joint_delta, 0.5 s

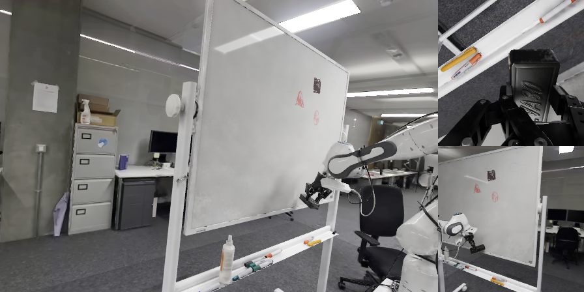R joints -12 -31 3 -152 2 144 23, 458 -69 286, 37 -7 -93, 51 85 14, 44. Camera -123 1055 577, 78 -63 -5, -62 -78 12

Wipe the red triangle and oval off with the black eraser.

R429309585570542402787461
